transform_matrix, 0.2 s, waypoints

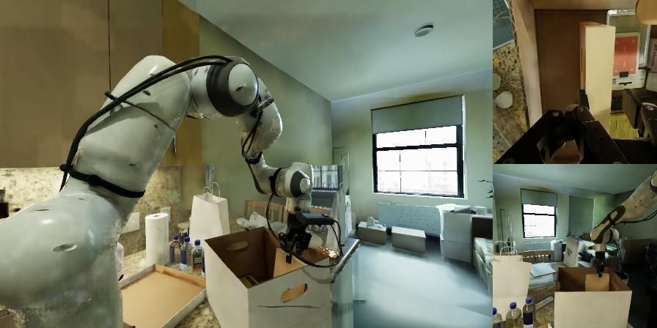R 582 -75 231, -14 6 -99, -90 42 16, 40. Camera -80 -375 574, 80 60 0, 60 -80 -2
matrix: -0.420 -0.896 -0.144 0.582 -0.907 0.415 0.062 -0.075 0.004 0.157 -0.988 0.231; gripper: 0.040

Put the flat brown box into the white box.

matrix: -0.422 -0.895 -0.147 0.577 -0.907 0.417 0.064 -0.064 0.004 0.161 -0.987 0.257
